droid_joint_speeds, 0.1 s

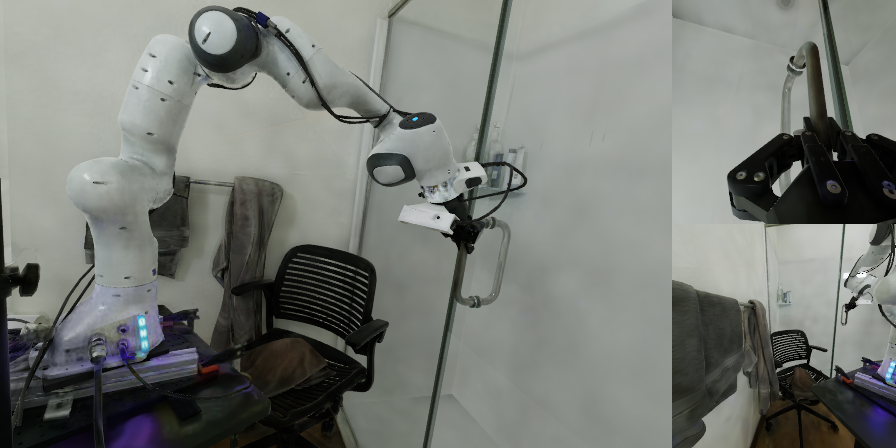R joints -42 17 3 -110 49 159 -69, 590 -460 405, 64 -15 -75, 23 97 0, 20. Camera -206 -752 545, 73 66 -15, 68 -73 11

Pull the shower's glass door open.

[-0.01, -0.03, 0.00, -0.03, 0.04, 0.00, -0.05, 1.00]
